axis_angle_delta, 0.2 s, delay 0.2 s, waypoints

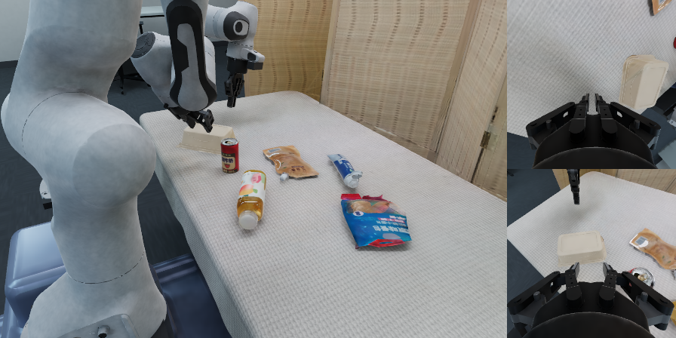R 291 256 112, 45 40 -80, 63 -78 -4, 50. L 475 482 87, -23 -7 -97, -69 -69 22, 13. Camera 40 -707 526, 35 79 -50, 91 -40 0

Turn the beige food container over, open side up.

right position: -1.1 2.1 -1.9; rotation: -0.08 -0.43 0.90 5.0; gripper: 5.0
left position: 0.0 0.0 0.0; rotation: -0.12 -0.71 -0.70 0.7; gripper: 1.4
